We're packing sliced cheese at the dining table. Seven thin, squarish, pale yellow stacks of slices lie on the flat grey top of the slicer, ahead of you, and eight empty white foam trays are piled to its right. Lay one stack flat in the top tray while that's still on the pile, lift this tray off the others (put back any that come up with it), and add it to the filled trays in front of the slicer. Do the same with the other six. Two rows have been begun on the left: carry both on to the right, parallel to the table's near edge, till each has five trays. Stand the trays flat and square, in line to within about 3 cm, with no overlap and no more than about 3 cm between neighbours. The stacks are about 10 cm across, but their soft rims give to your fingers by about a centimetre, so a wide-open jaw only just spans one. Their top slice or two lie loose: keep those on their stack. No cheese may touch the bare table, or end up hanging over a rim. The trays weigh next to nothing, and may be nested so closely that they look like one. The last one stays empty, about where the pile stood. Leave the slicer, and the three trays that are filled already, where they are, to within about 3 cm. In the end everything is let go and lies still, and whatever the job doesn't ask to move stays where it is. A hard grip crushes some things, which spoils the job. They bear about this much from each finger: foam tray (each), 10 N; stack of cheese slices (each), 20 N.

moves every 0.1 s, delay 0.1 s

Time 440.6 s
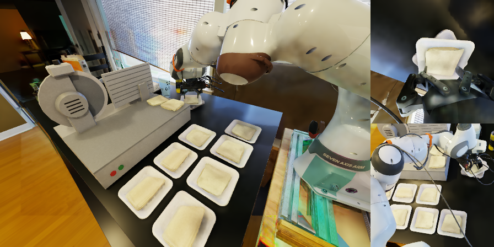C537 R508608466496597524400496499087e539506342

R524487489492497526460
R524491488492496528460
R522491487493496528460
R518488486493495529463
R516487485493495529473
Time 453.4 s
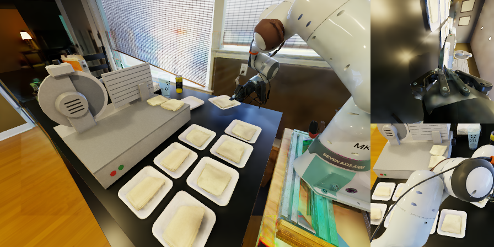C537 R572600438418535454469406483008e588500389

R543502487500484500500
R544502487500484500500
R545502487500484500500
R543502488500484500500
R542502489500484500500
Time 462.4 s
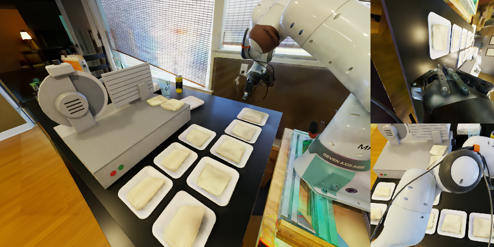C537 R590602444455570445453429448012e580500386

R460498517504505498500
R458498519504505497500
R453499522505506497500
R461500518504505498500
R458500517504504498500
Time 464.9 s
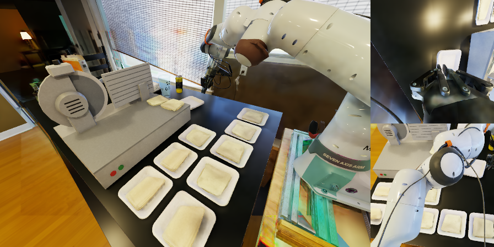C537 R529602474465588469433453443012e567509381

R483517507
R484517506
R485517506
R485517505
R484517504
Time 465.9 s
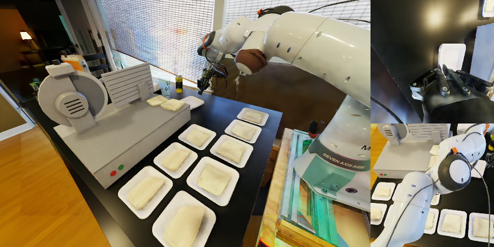C537 R524605478465589469433453442012e569517384

R491510498
R493510498
R496508498
R499504500
hold
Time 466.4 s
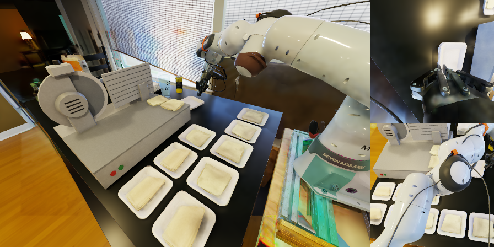C537 R522609477464588468433452443012e569519385

R501497502
R502497501
R501498500
hold
hold
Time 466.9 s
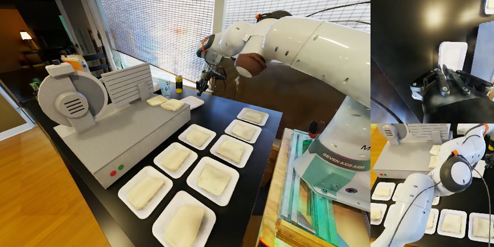C537 R522608477464588469433453443012e569519385

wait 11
R500504497
R499507496499501500500
R499509496
R497510496
R495510497
R495509498
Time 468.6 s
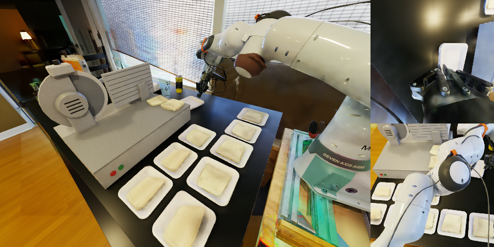C537 R522610476464588468432452444012e569519384

R495509499
R495510500
R496510501
R496509501
R496508502
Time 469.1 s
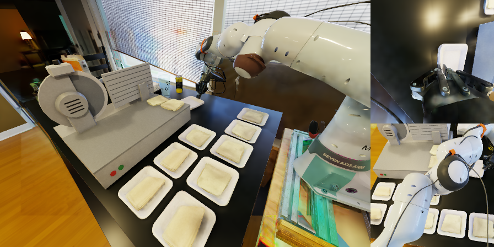C537 R521611474464588467432452444012e568519384

R497507503
R497506503
R498506503
R498506503
R498505503
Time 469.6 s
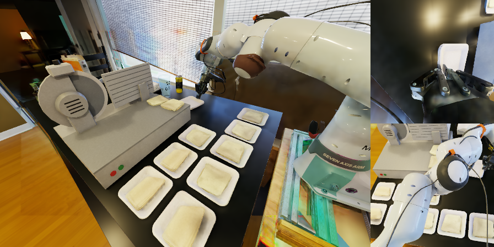C537 R521612474464588468432452444012e567519383

R498504502
R499502501
hold
hold
hold
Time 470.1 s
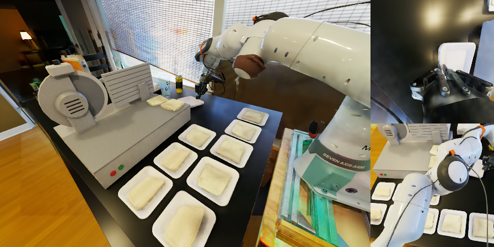C537 R520613475464588469432452444012e567520383

hold
R501497502
R502495502
R502494503
R503492503
R502493503
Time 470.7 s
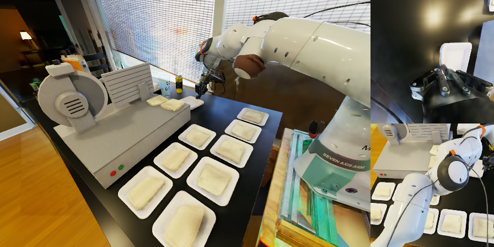C537 R521613475464588469432452444012e567520383

R502493502
R501493501
R501494501
R501494501
R501494501
R501494500
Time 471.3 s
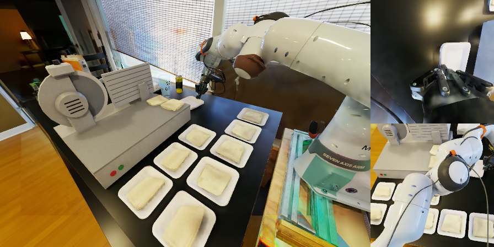C537 R521612476464588469432452444012e568520384

R501495499
R501496498
R501497497
R501498497
R501499497
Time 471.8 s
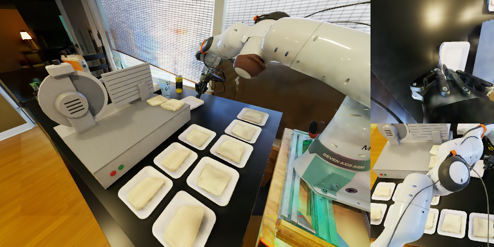C537 R521611476463588469433452444012e568520384

R501499498
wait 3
R500502499500499500500
R499504499500498500500
R499505499
R498506499
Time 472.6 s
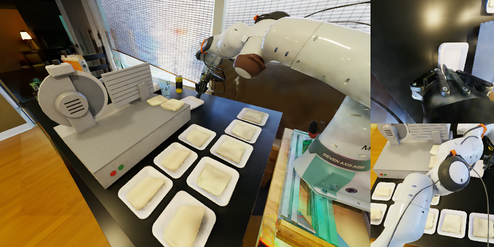C537 R521611475464587468433451444012e568520384

R498507499
R498508499
R498508499
R499508499
R499507500
R499507500
R499507500
R500506501
R500504502
R500502503
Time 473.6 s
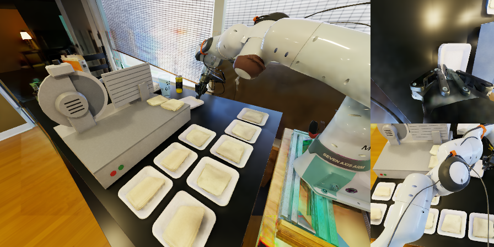C537 R520613474464587467434451443012e568520384

R500501503
R500500503
R500500503
R500500502
hold
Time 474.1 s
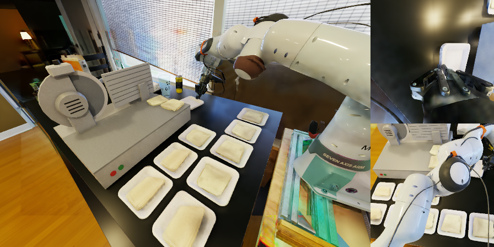C537 R520613475464587467434452442012e568521384

hold
hold
hold
hold
R499500499
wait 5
R499500498
R499499498
R499499498
hold
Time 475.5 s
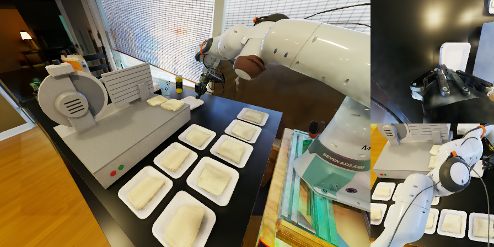C537 R520613475464588468434452442012e568521384

hold
hold
hold
hold
hold
hold
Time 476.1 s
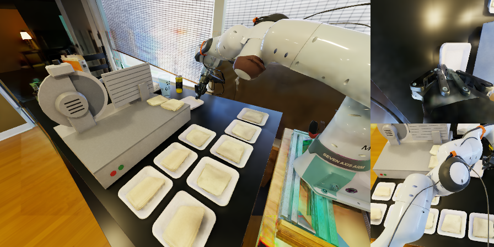C537 R520613475464588468434452442012e568521384

R500498500
R500498500
hold
hold
hold
hold
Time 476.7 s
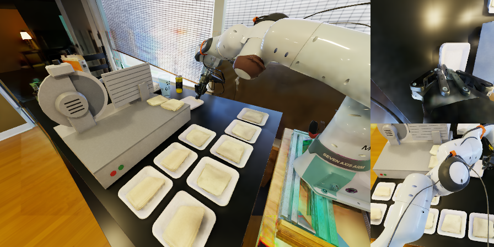C537 R520613475464588468434452443012e568520384

hold
hold
R500500500500500500495
R500500500500500500495
hold
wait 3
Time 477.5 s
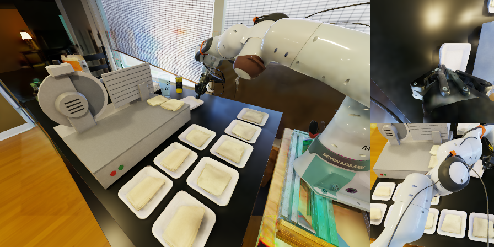C537 R520613475464588468434452443008e568520384

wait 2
R500496500
R500491500
R500487500
R500484499
R500483498
R501483497
R501488496
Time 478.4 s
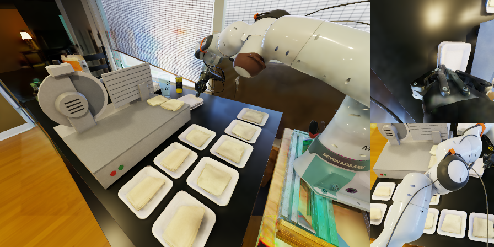C537 R519608476464588470433453442008e567518383

R501492494
R501496494
R501498494
R501498494
R501498494
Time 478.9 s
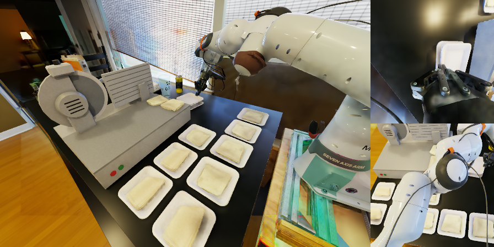C537 R519607476464588470433453442008e567517383

R501498496
R501498497
R501498499
hold
hold
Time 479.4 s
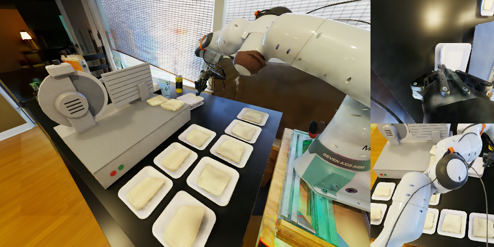C537 R520607475464588468434452443008e567517383

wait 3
R500505500
R500509500
R499512500
R499511501
R498513501
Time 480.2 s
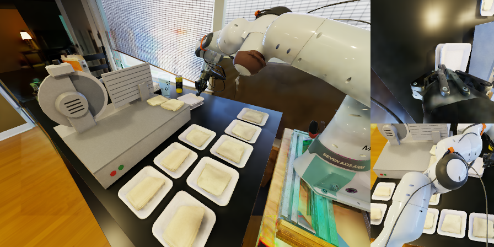C537 R520607474464587467433452443008e567517383

R498515502
R497517502
R497518503
R497517504
R497515505
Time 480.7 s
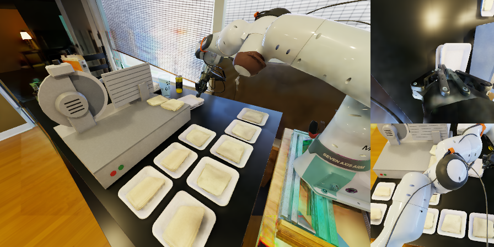C537 R520610473465587466433451444008e567518383

R497512507
R496510507503499501509
R496509508503499501509
R496509508503499501507
R496509508503499501500
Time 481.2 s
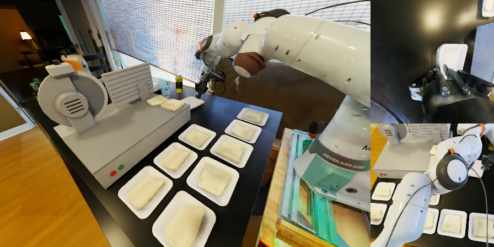C537 R521610473465587466433451444018e567518383

R496509507
R497507506
R497504504
R498501503
R498499502
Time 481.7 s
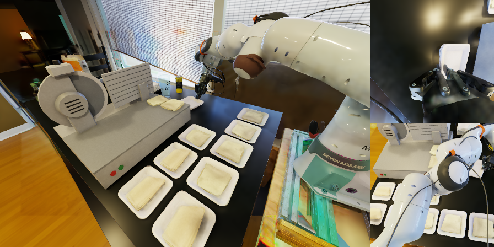C537 R520613474465588468434452442017e567520384

R499498501
hold
hold
hold
hold
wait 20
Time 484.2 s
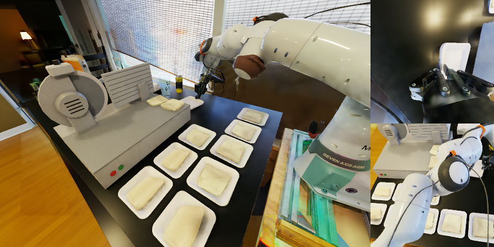C537 R520613475464588468434452442017e568520384

R500499499
R499499499
R499499499500500500495
R499499499500500500495
hold
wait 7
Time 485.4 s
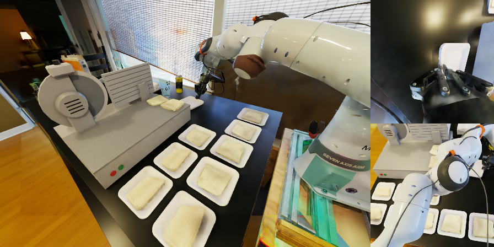C537 R520612474464588468434452442012e567520384

hold
R500500500500500500495
R500500500500500500495
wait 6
R500496500
R500492500
R500488500
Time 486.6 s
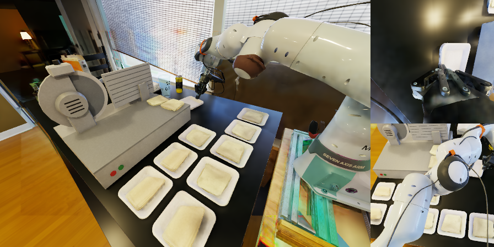C537 R519612475464588468434452442007e567519383

R501485500
R501484499
R503484499
R503489499
R504494499
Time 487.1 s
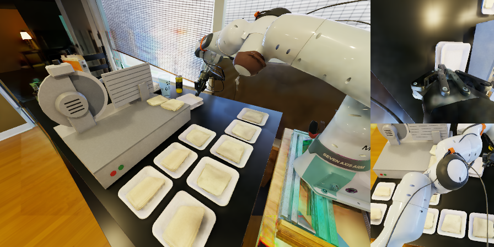C537 R518607475463587468435451442007e567517383

R504499498
R505502498
R505502499
R504501499
R503500500
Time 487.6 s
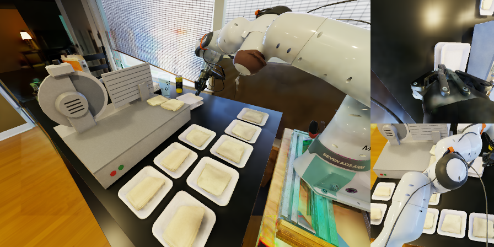C537 R519606474463587468434451442007e567516383

hold
hold
hold
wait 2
R500500498500505500500
R501500496500509500500
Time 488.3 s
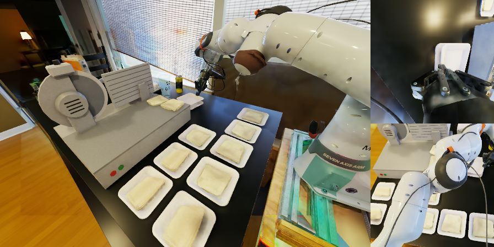C537 R520606474465588468434452442007e566515382

R502500492500515500500
R501500491501521501500
R501499488502525502500
R501498486502528503500
R503498484502529503500
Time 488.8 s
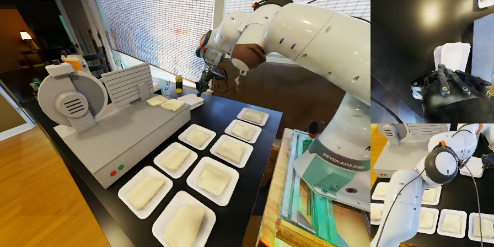C537 R521607472462589474424454455007e561510376

R504497483502530503500
R505497484502530503500
R506496484502531503500
R506496486502529503500
R506495488502526502500
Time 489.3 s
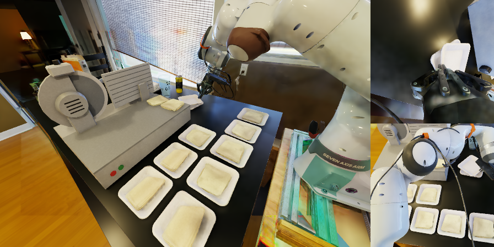C537 R523608466455589488413454482007e554500365

R504494493502519502500
R503494497502514502500
R501495502503511503500
R501497506503509503500
R500499507503507502500
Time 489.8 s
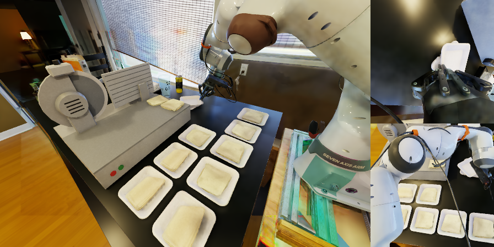C537 R524608461454589496411454499007e551495357

R499502508503505502500
R497504509503504502500
R496504510503504502500
R496504510504503502500
R496503511504503502500
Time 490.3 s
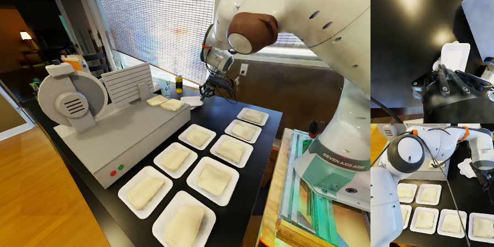C537 R525609460453588496412453501007e551494357

R497502512504503501500
R497501512504503501500
R497501512504502501500
R497501511504502501500
R497501509503502501500
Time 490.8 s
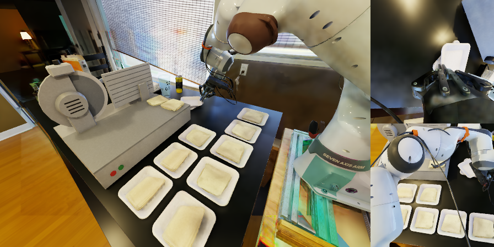C537 R525609461453588498412453502007e551494357

R498501507
R499501505
R499500504
R500500503
R500500502
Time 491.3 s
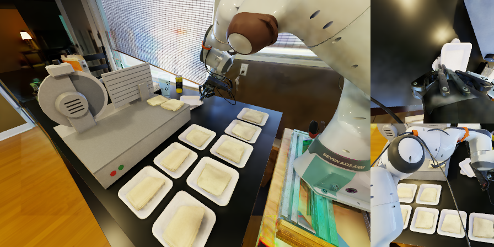C537 R524609462452588501412452503007e551494357

hold
hold
hold
hold
hold
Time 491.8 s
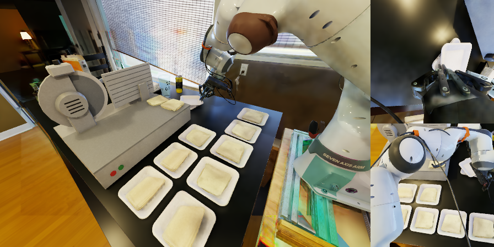C537 R524609463452588501412452502007e551495357

hold
R500500500500500500510
R501499500500500500510
R503495500500500500507
R506490500
R510479499
